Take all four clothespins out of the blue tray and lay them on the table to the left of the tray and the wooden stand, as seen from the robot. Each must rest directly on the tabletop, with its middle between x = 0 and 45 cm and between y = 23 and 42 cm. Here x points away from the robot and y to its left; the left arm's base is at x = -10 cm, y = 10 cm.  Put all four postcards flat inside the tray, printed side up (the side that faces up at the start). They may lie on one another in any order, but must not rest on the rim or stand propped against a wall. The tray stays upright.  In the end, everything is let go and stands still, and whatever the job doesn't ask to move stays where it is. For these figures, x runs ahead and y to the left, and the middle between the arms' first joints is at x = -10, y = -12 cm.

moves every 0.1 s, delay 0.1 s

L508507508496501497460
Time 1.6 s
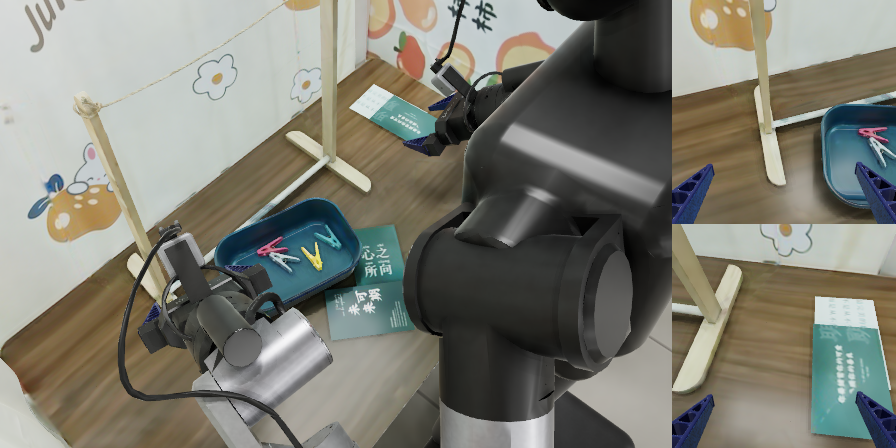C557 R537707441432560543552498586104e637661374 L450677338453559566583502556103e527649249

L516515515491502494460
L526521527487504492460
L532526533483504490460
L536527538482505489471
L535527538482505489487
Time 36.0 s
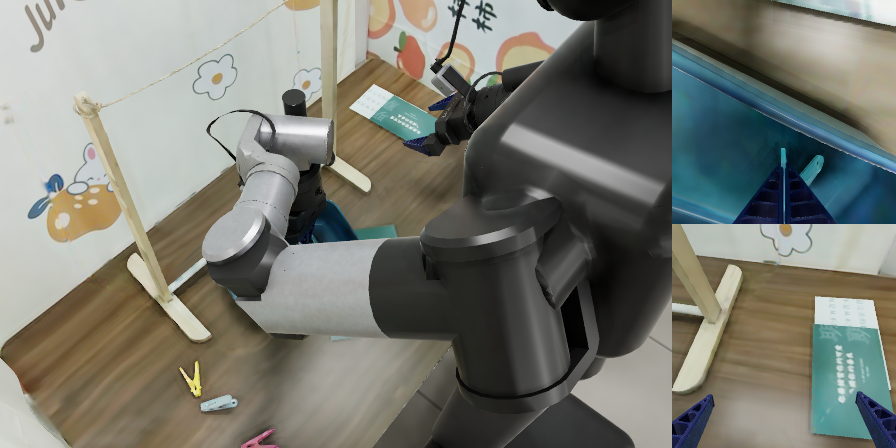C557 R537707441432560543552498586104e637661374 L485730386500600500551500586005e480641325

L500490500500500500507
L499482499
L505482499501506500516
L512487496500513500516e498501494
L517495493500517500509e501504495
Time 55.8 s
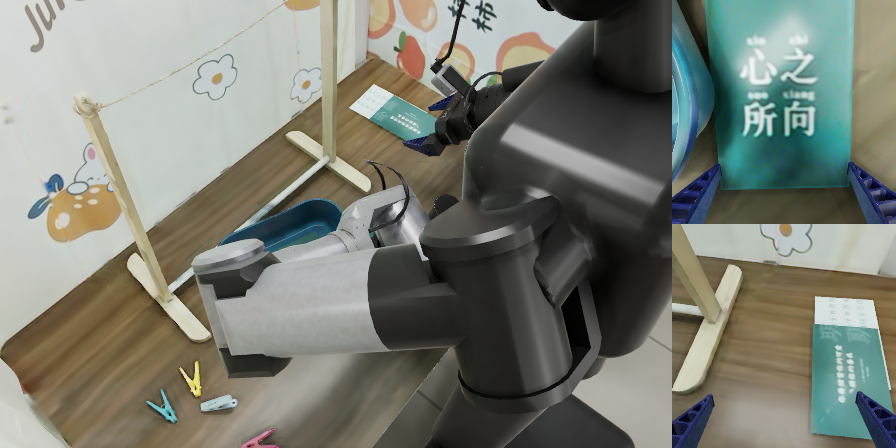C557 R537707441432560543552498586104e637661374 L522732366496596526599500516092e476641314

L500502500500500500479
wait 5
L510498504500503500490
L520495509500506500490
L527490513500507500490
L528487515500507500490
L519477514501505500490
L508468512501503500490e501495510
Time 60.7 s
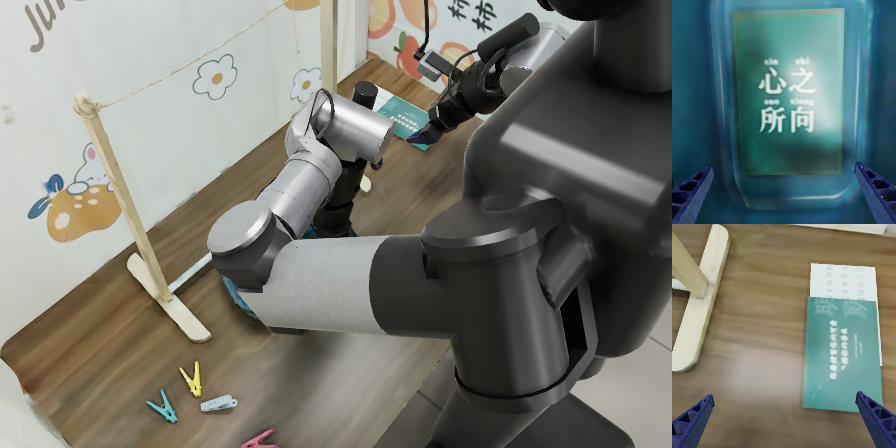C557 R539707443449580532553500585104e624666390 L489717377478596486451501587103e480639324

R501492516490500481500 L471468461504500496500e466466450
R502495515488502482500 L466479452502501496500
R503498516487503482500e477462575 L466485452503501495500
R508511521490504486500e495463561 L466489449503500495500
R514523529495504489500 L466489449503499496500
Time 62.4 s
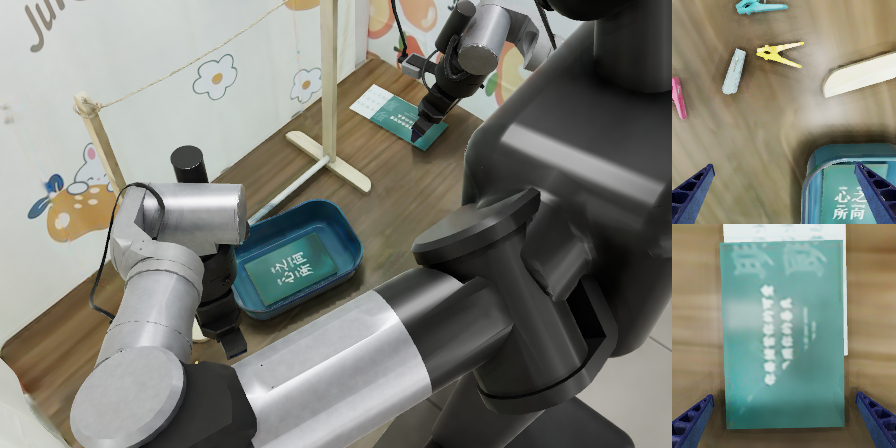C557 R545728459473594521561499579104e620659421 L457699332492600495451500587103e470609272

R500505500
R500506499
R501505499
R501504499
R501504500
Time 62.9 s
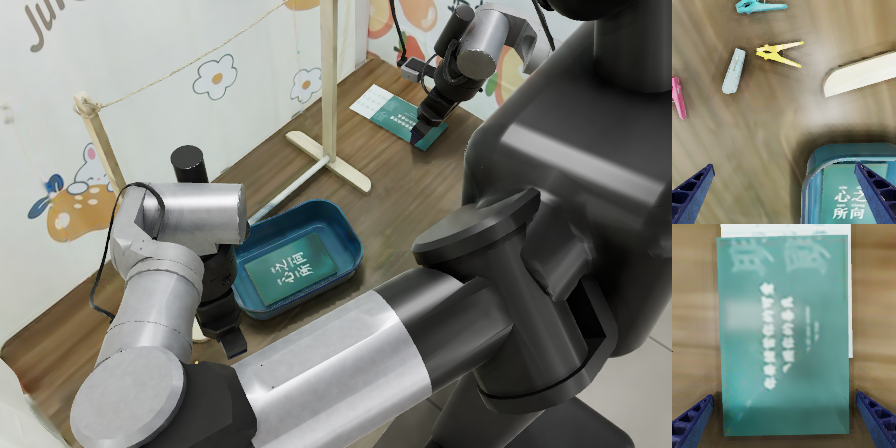C557 R545730459473594521561499579104e620659420 L457699332492600495451500587103e470609272

R500504499
R501503500
R500503500
R501503500
R500503499
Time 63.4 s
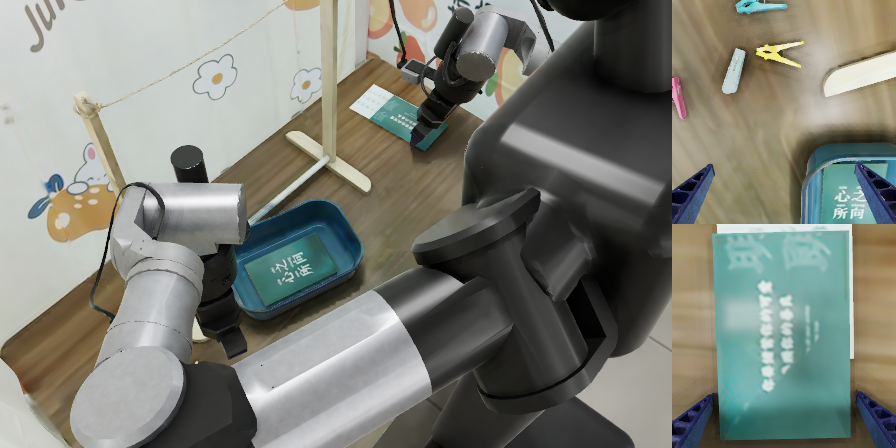C557 R545731459473594521561499579104e620659420 L457699332492600495451500587103e470609272

R500504499
R501504499
R502504499
R500500500
R500500500500500500500
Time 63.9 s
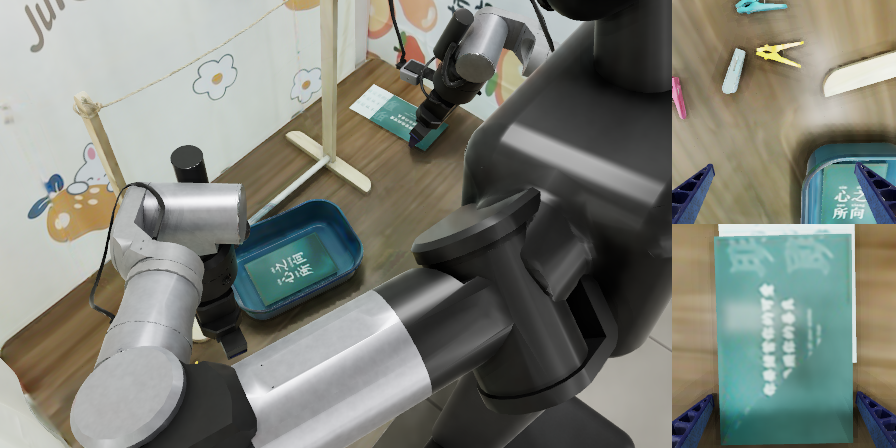C557 R545732460473594522561500579104e620659420 L457699332492600495451500587103e470609272

hold
hold
R500501500500500500466
R500502500500500500466
R500502500500500500478
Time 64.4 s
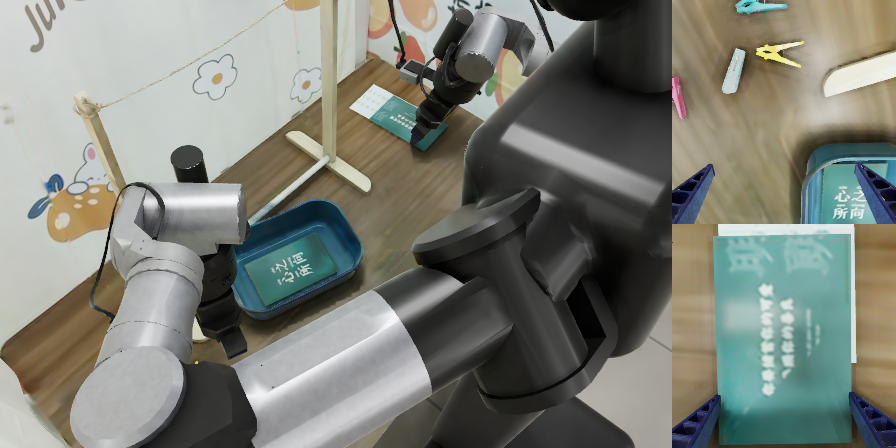C557 R545732460472594522561500579093e620659420 L457699332492600495451500587103e470609272

R501502499500500500478
R501502499500500500478
R502502499
R502502499
R502502499
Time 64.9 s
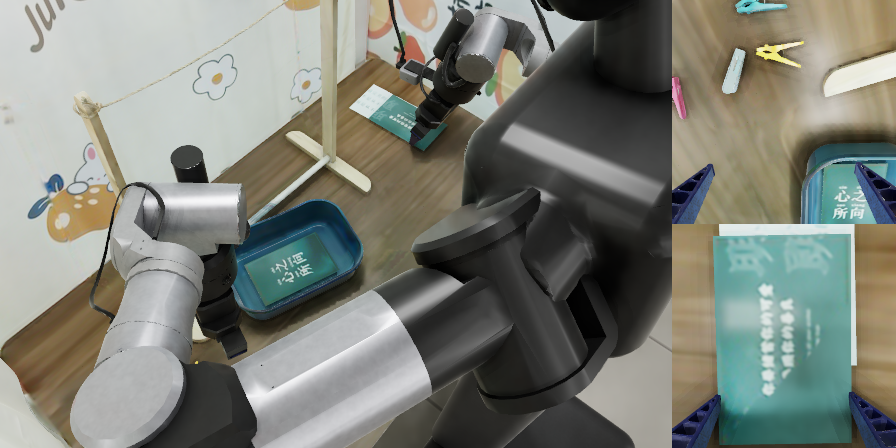C557 R544732460472593522561500579093e620659420 L457699332492600495451500587103e470609272

R502502499
R502502499
R502487499
R501471498
R496456493501497500490
R492450484501494500490
R487460465500487501490
R484471450500483501490
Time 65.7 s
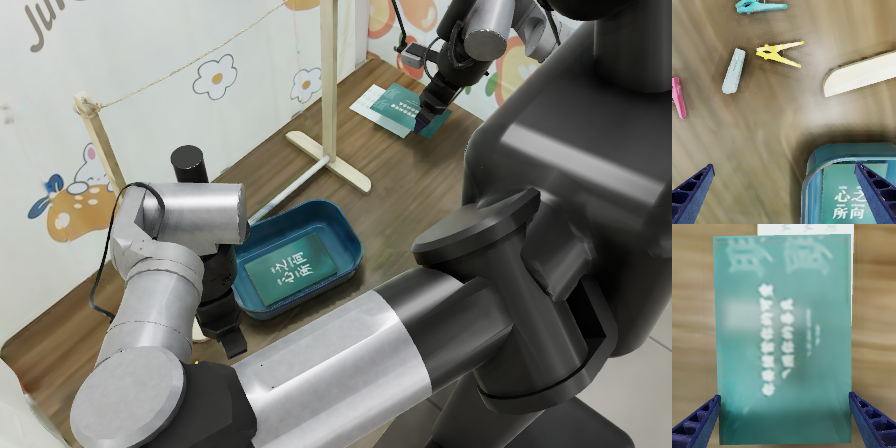C557 R543715453472594519556500583093e620657423 L457699332492600495451500587103e470609272

R484487438500480501490
R481496435500479501490e495502500
R480501433500479500490e487502503
R477499437501478500490
R469499439500477500490
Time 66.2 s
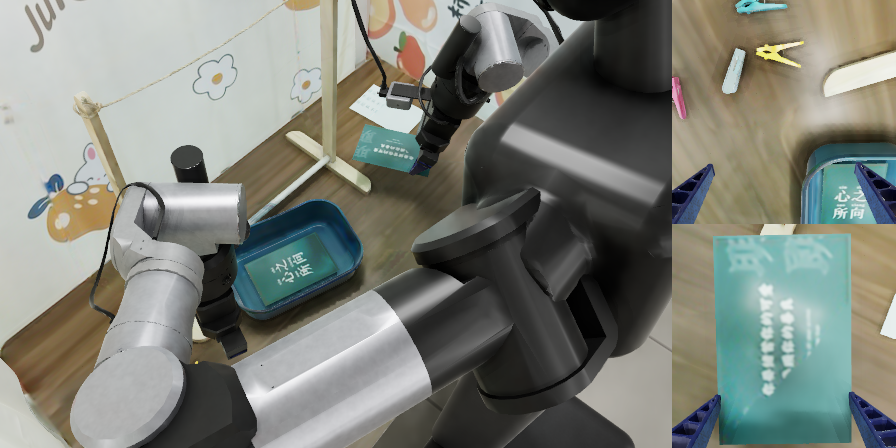C557 R535711422466594508523500597093e615658423 L457699332492600495451500587103e470609272

R462500443499476501490
R454501451500477500490e447499504
R449501456500478500490e441493504
R444500462501478501490
R443501465500478500490
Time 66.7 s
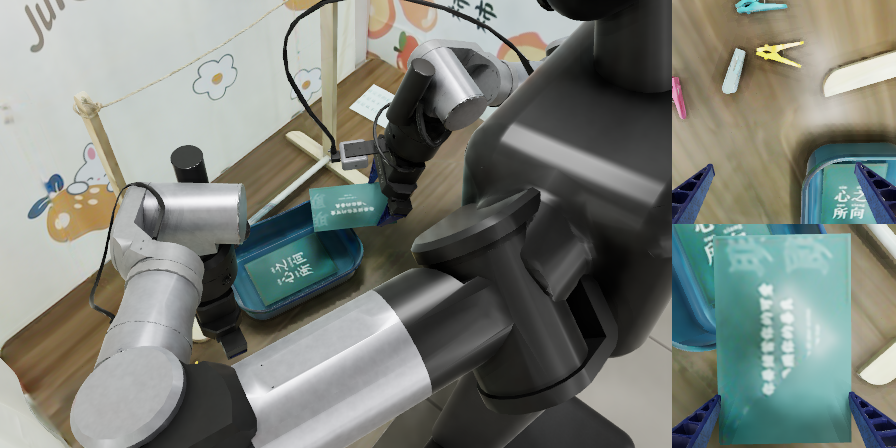C557 R513711394465594493481501598093e591659422 L457699332492600495451500587103e470609272

R449501471500481500490
R455501476501484500490
R468502482501488499490e463480498
R476500488500492500490e472480502
R488500499501497500490
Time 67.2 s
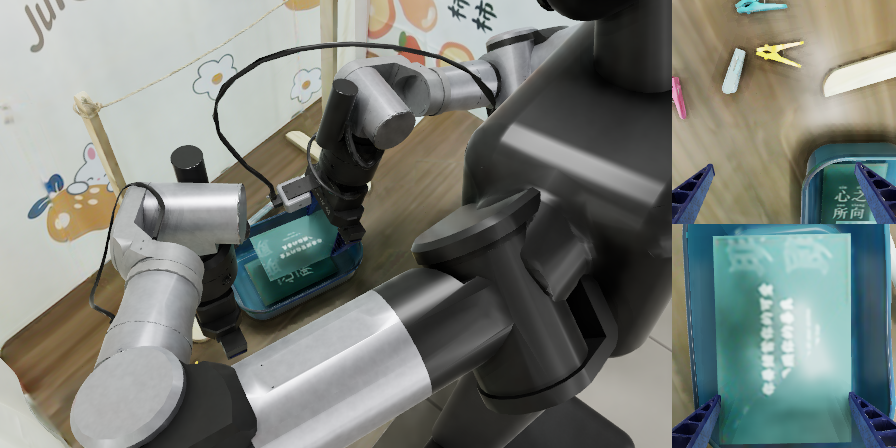C557 R491711380469593482453501588093e568652417 L457699332492600495451500587103e470609272

R496500500
hold
hold
hold
R499512500
R498525499
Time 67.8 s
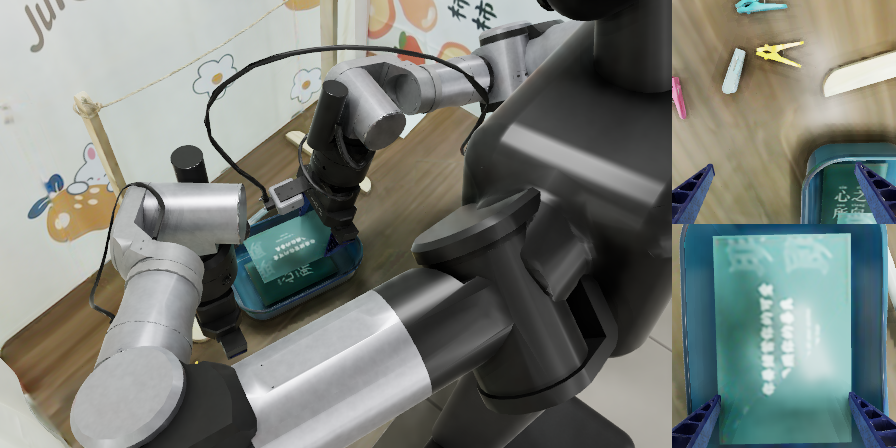C557 R489712379469593482451500587093e566650417 L457699332492600495451500587103e470609272

R501534499
R502537500500501500490
R502531501e501501499
R502523500e498497502
R500511504501500500514
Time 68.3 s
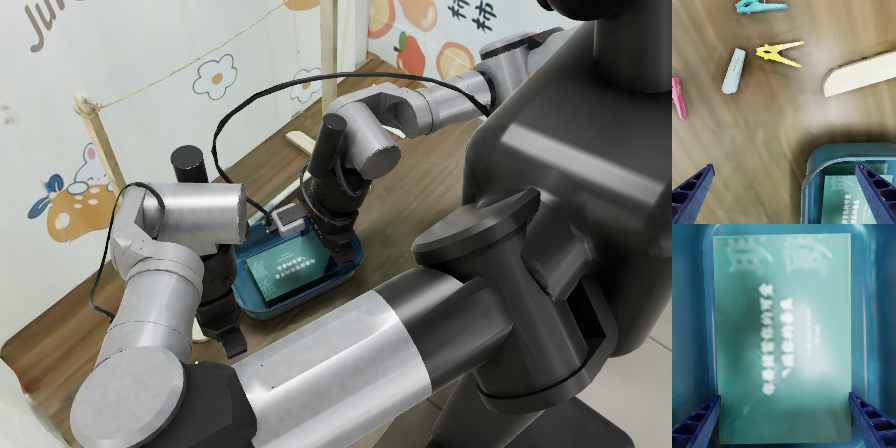C557 R488727378469593482452501588093e567653415 L457699332492600495451500587103e470609272

R501504503501501499506
hold
hold
hold
hold
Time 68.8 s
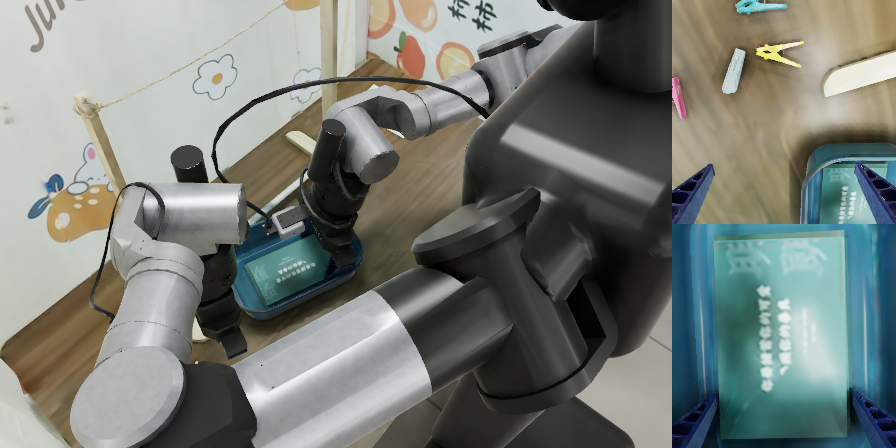C557 R488729379469594483453500588099e566652415 L457699332492600495451500587103e470609272

R501485501
R502469502
R508459510500504501505
R517458519500509501505
R533473531500515501500
R544489539500519501500
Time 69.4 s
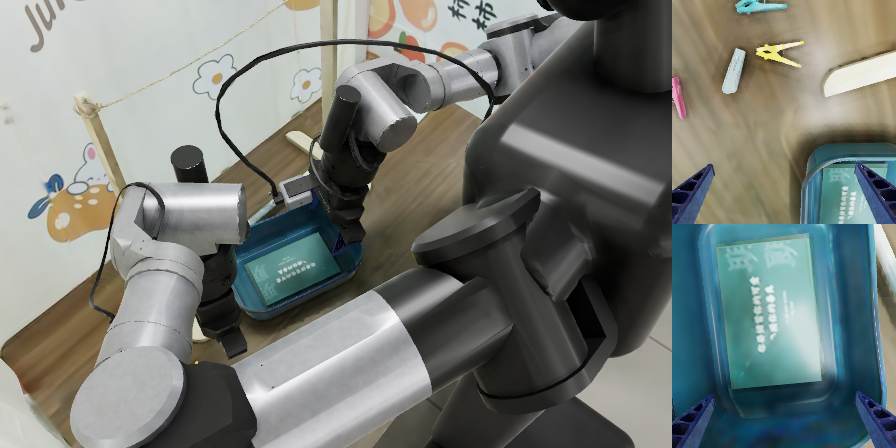C557 R494713385468594487462500593103e571650422 L457699332492600495451500587103e470609272

R551503544500520499500
R550506544499521500500
R546509550500522500500
R541509554500522500500
R531509559500521500500
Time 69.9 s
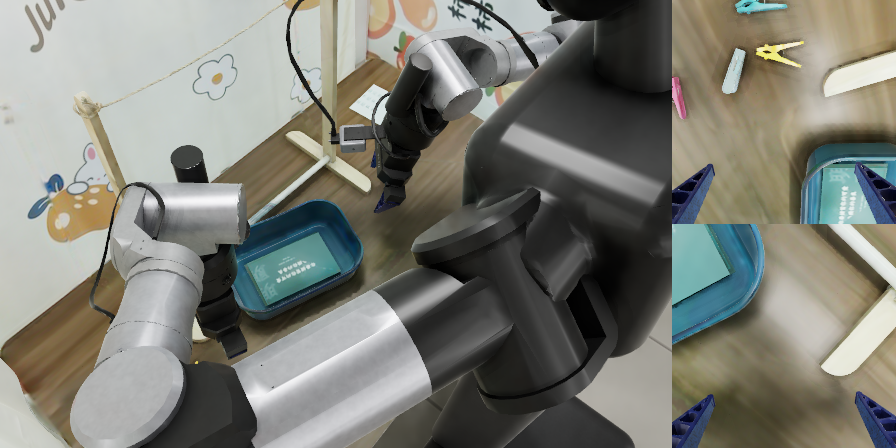C557 R518715410465594500500500600103e597651433 L457699332492600495451500587103e470609272

R525509564500521500500
R518509567500520500500
R513509569500520499500
R510509570500519499500
R509508571500519500500
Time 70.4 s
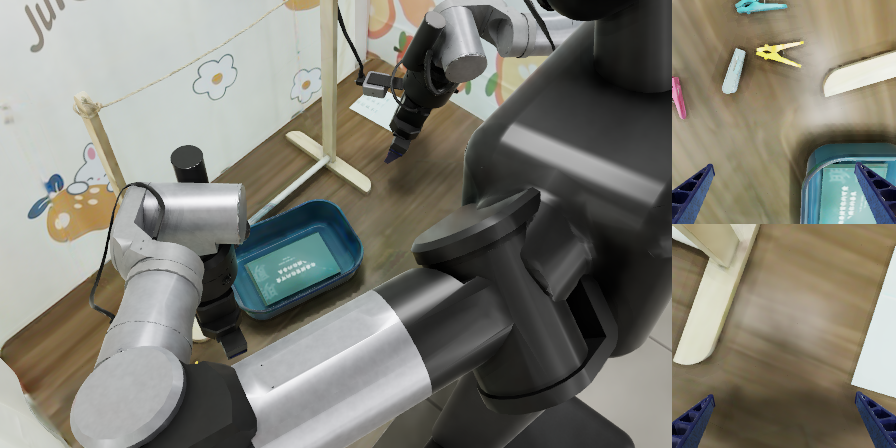C557 R527719443468594512535500594103e610647437 L457699332492600495451500587103e470609272

R508509565500518500500e494500501
R507511559500516499500e489502500
R503516538500511500500
R502517525500507500500
R501512509
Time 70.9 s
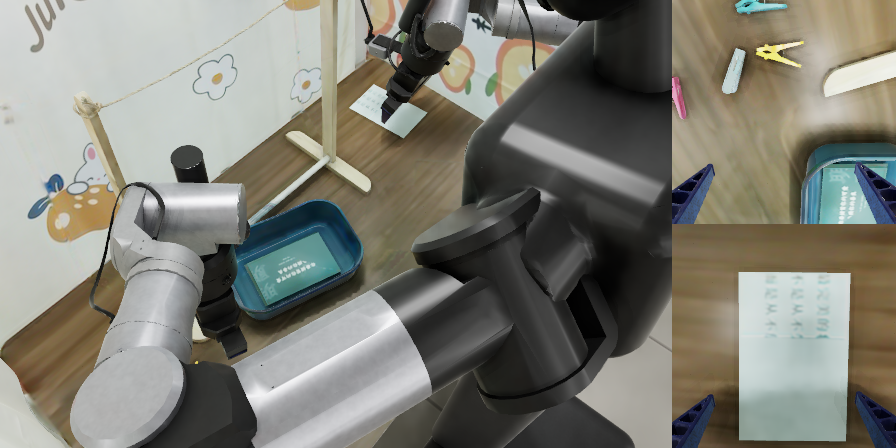C557 R530726471473594520558499581103e607647438 L457699332492600495451500587103e470609272

R500503503
R499499500
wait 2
R499502500
R498504500500500501500
R499506500
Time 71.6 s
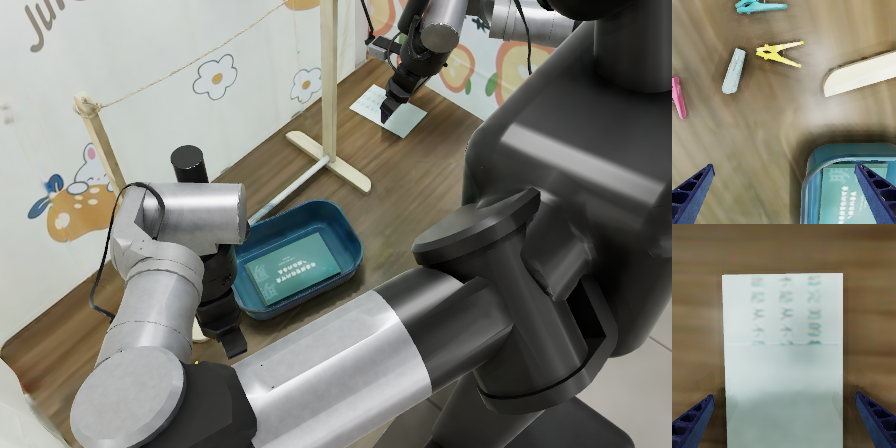C557 R530728472473594520560500580103e605647437 L457699332492600495451500587103e470609272

R501507500
R501508499
R501508499
R502506499
R502504500
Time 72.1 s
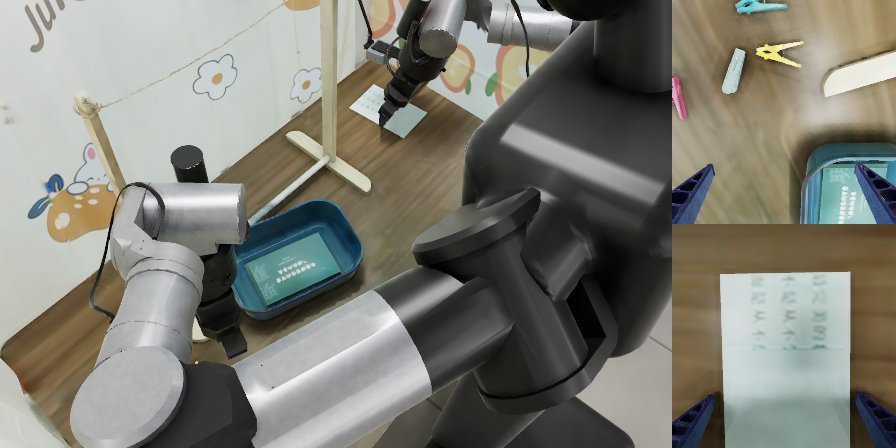C557 R529730472473594520560500580103e604648437 L457699332492600495451500587103e470609272

R501504499
R501504499
R501504499
R501504500
R501504499
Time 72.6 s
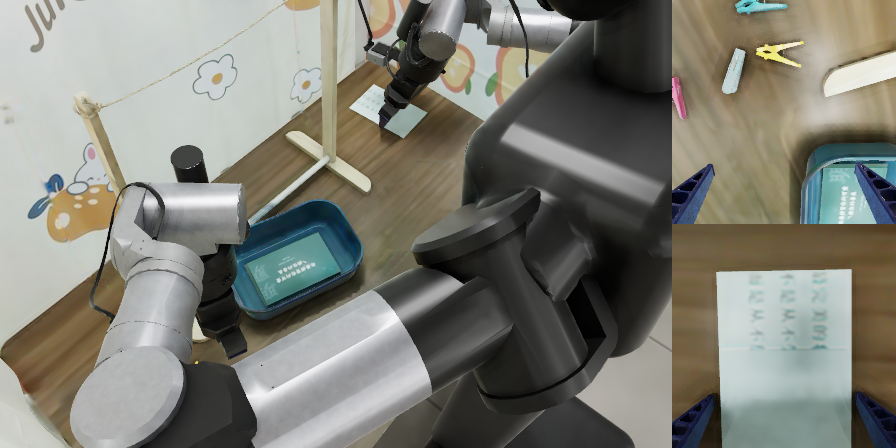C557 R529732473473594520560500580103e604648436 L457699332492600495451500587103e470609272

R500500500
hold
hold
hold
R500501500500500500467
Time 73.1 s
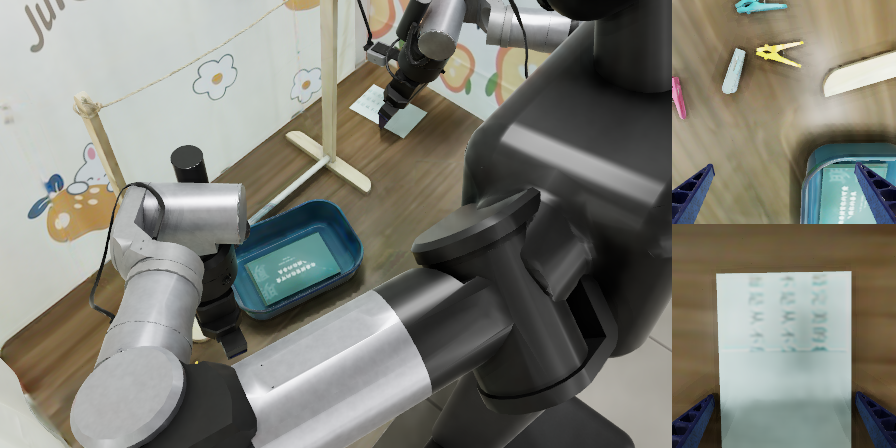C557 R529732473473594520560500580103e604648436 L457699332492600495451500587103e470609272

R500502500500500500467
R500502500500500500478
R500502500500500500478
R500502499500500500478
R500502499
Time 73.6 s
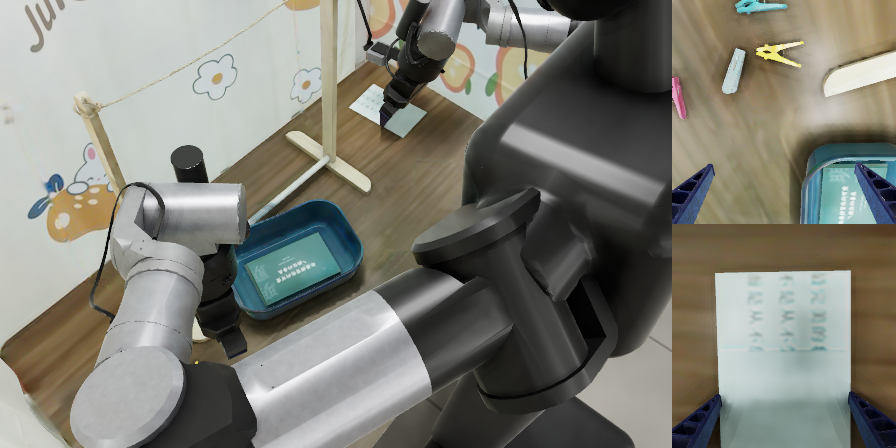C557 R529732473473594520560500580093e604648437 L457699332492600495451500587103e470609272

R500502499
R501502499
R501502499
R501502499
R504491496
R507481493
R510473485501496500490
R511472475501493501490
R513476461500489501490
R513480454500487500490
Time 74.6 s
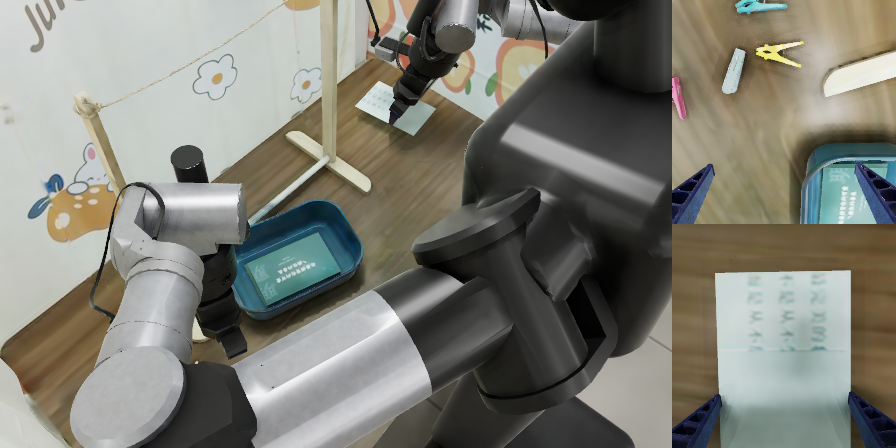C557 R533721464471594519554500584093e612646438 L457699332492600495451500587103e470609272

R511484449500485500490
R510485448500484500490
R502487448500484500490
R494488448501483500490
R483490449500483500490e482514494
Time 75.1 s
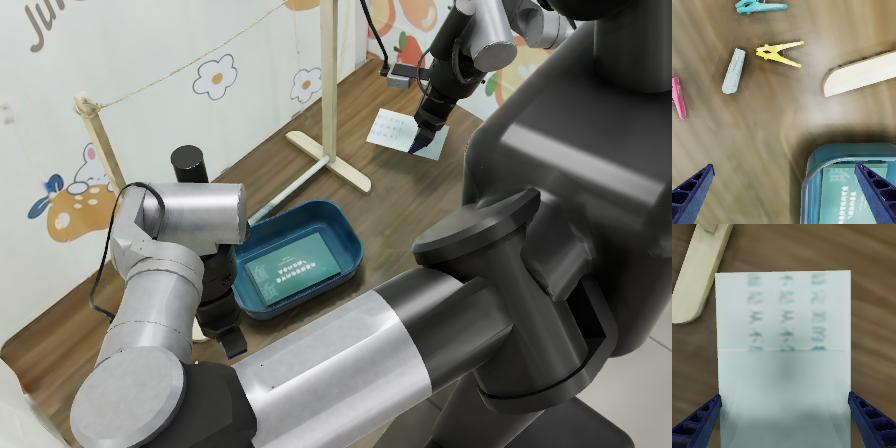C557 R537714438467594510529500596093e619645436 L457699332492600495451500587103e470609272

R475492451500483500490e472516493
R468494455500484501490
R466495457500484501490
R463497461501485500490
R461499463501486500490
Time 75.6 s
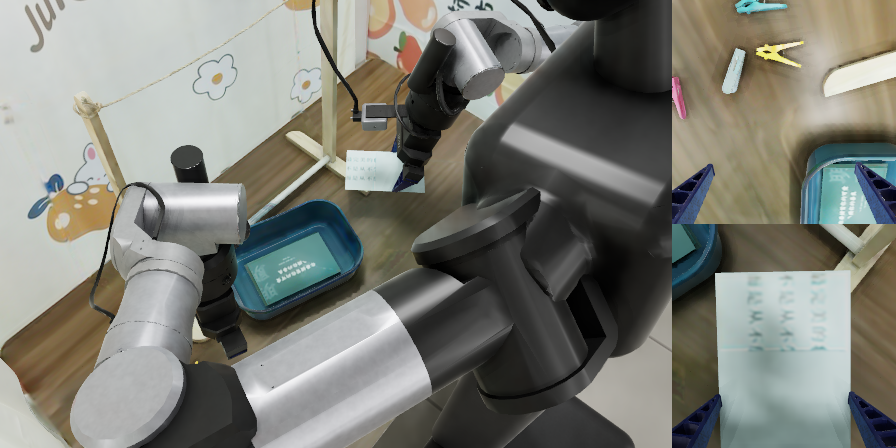C557 R523711413466594500500500600093e604652433 L457699332492600495451500587103e470609272

R460500465500486500490
R461500465500486500490
R460499465501486500490
R460499464501486500490
R461499466500487500490
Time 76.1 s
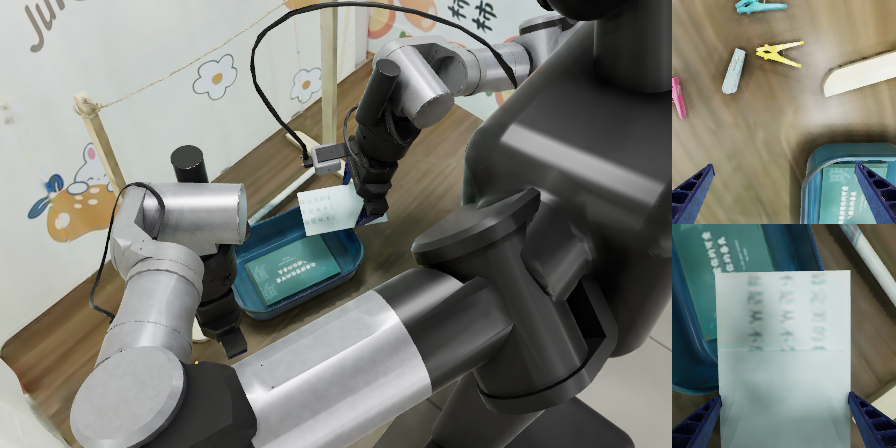C557 R503711394467594491474500597093e580653426 L457699332492600495451500587103e470609272

R463500468500487500490
R468500474500489500490
R473500477500491500490
R480500484501494500490e478485494
R485500488501496500490e482485498
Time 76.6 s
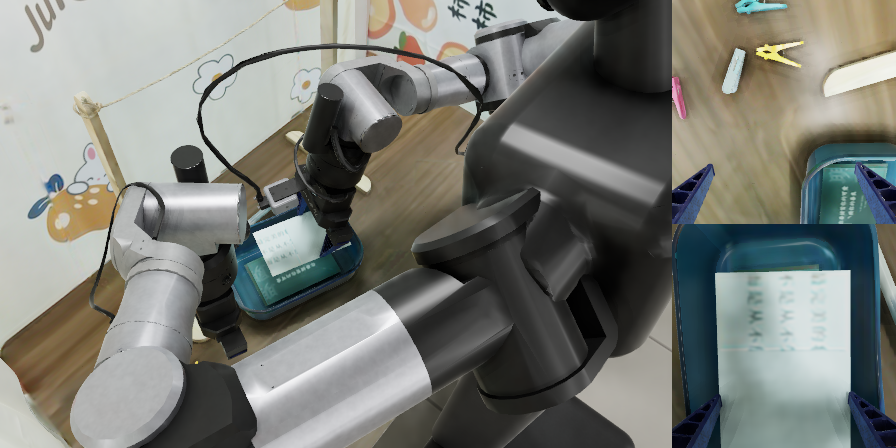C557 R487711378470594484454500589093e563649417 L457699332492600495451500587103e470609272

R492500498
R498500499
hold
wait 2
R499511501
R498523500
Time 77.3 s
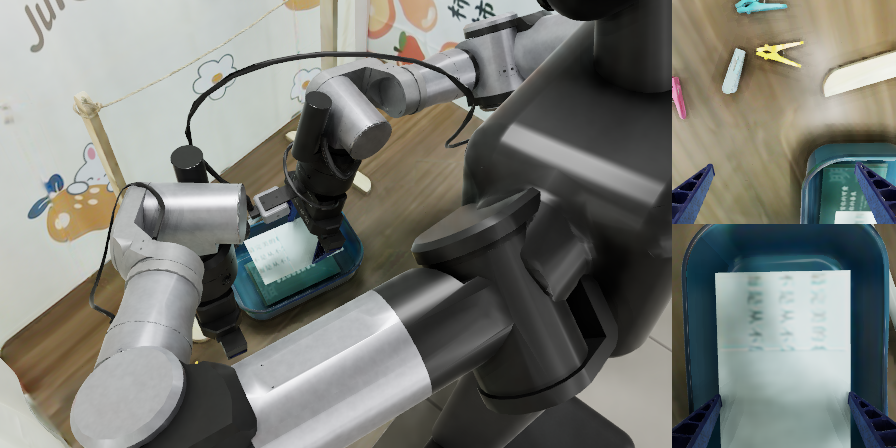C557 R484711376470594484452499588093e559646416 L457699332492600495451500587103e470609272

R500534500499501500490
R501537500
R502530501e500501497
R502522500e497497499
R500510504501500500514
